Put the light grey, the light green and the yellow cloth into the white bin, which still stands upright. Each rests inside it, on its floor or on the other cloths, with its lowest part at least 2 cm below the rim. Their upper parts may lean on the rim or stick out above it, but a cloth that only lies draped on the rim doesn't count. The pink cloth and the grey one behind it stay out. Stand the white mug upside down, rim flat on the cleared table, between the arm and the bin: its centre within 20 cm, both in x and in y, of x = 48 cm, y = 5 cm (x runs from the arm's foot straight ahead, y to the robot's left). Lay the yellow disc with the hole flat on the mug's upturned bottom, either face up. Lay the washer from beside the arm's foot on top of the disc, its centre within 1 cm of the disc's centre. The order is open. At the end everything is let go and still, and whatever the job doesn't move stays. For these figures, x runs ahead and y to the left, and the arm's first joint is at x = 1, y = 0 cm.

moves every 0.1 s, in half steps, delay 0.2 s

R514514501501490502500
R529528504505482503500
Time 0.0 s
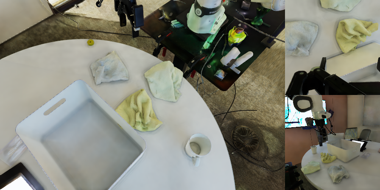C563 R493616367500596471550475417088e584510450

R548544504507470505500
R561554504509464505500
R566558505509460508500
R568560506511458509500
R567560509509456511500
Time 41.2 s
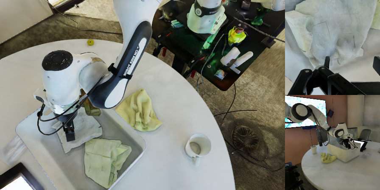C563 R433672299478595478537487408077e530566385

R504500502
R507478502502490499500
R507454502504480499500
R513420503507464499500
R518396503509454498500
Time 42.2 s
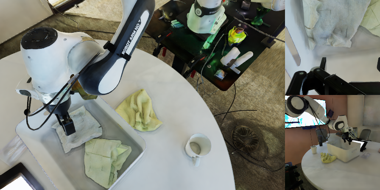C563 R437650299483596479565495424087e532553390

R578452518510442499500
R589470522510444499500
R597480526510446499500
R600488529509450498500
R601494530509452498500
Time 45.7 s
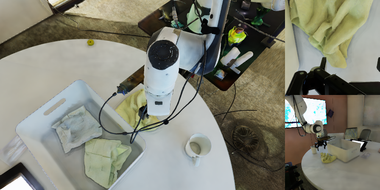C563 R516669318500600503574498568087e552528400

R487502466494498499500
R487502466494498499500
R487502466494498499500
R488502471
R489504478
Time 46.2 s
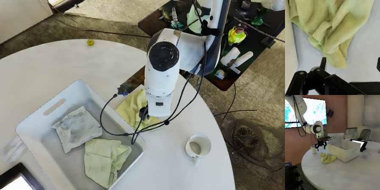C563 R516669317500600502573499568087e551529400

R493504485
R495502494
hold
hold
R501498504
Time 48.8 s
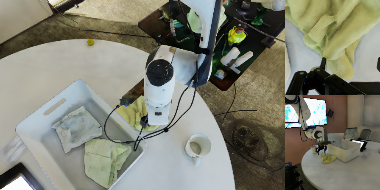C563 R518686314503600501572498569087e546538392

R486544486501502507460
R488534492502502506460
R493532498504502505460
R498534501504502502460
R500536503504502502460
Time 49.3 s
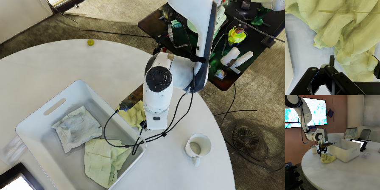C563 R516689312501600499572500569060e545542390

R500536503504502502460
R500536503504502502460
R500536503
R500536503
R500536503
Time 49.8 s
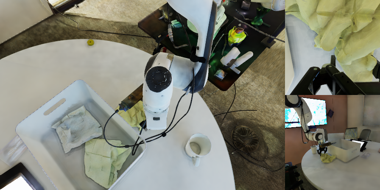C563 R516689312501600499572500569060e545542390

R500536503
R502530506
R506520508
R509508511
R513500513
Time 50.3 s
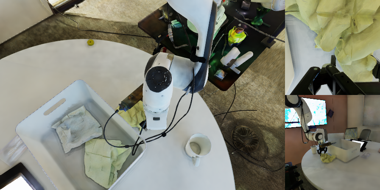C563 R516689312501600499572500569059e545541390

R516492516
R517484517
R517470517504502502460
R516452516504502502460
R516420516504502502460
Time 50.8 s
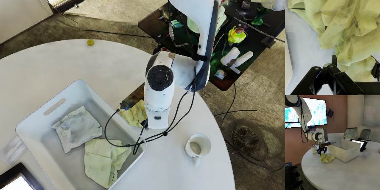C563 R517688312501600499572500569055e546539391

R517390517504504502460
R517364520504504502460
R516350523503504500460
R515346524
R512348524
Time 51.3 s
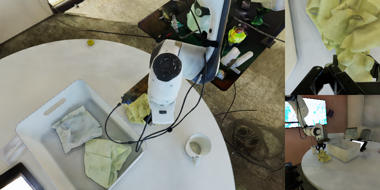C563 R520670313500600500572500569053e552531398

R508352522
R505356519
R503358516
R502358512
R499356506
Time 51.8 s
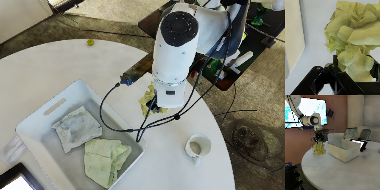C563 R521643315500600500573500568052e561519411

R498356501
R496356498
R496356498
R495398497
R495444497
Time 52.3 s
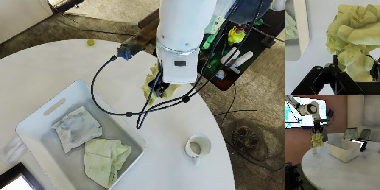C563 R522617316500600500573500568052e568514420

R493484495
R493508495
R500500500500500500490
R500500500
hold
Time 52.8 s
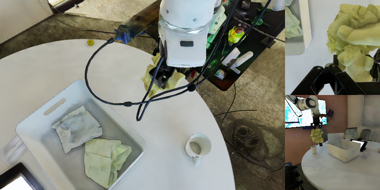C563 R522610316499600500573500568052e571513422

hold
R497496500
R494496499
R494496499
R497498500
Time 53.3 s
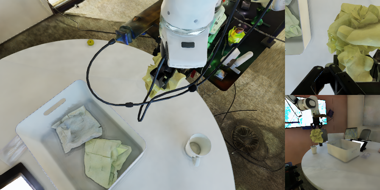C563 R522610316499600500573500569051e571513422

hold
hold
hold
hold
hold
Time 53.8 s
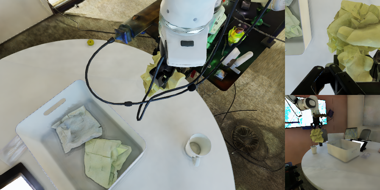C563 R522609316499600500573500568051e571513423

hold
hold
hold
hold
hold
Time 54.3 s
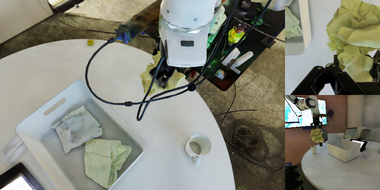C563 R522609316499600500573500568050e571513423

hold
hold
hold
hold
R478494490498504501490
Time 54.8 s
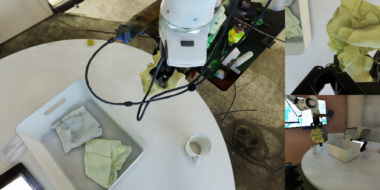C563 R522609316499600500573501568050e570513422

R458488481496508501490
R435482469494512502490
R417480457493516504490
R410484448493516504490
R404490445493518504490
R402496441493518504490
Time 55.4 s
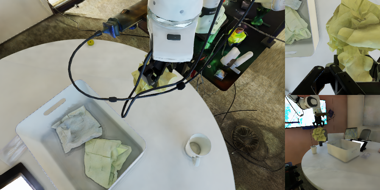C563 R513606313497600495577505564050e568514421

R400500443494518505490
R399502441494518505490
R399506441494518505490
R399508441494518505490
R397510442497518505490
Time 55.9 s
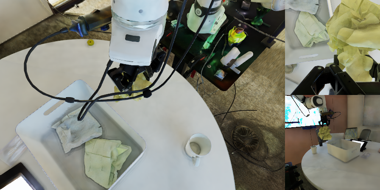C563 R497604306495599489583511555050e561517415

R397510442497518505490
R396510441495518507490
R396512441495518507490
R396512441495518507490
R396516441495518507490
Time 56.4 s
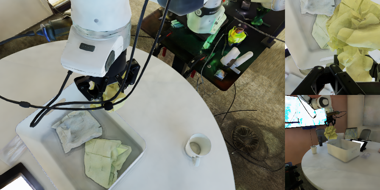C563 R481604298491598484588515546050e553524408

R396518441495518507490
R399530444492518506490
R401542444492520506490
R415564451495516507490
R430580457499510506490
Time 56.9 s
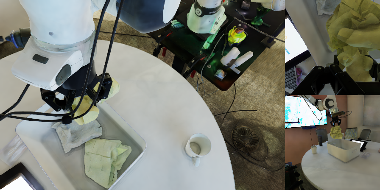C563 R465606290487597479592520535050e545532401

R451594466503506503490
R465602474503504503490
R476604481504504505490
R484604487504502505490
R488606492504502505490
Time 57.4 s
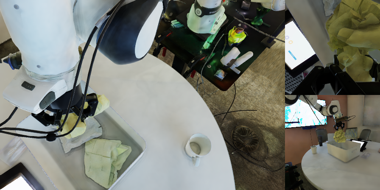C563 R457621286486596477593521531050e539541395

R492608496505502503490
R494608499505502503490
R496608501505502503490
R496608501507500505490
R497610503507500505490
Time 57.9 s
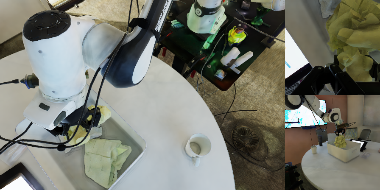C563 R456638284486596477593521530050e535547392

R497582500505500506490
R497576500505500506490
R497568500505500506490
R498566501507500505490
R498554501507502505490
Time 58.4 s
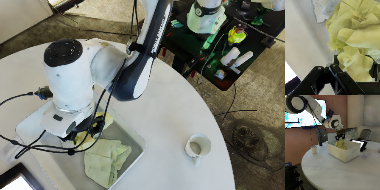C563 R456652285486596477593521530050e533552390

R500552500507500505490
R500546500507500505490
R499544498507500505490
R499544498507500505490
R499542498507500505490
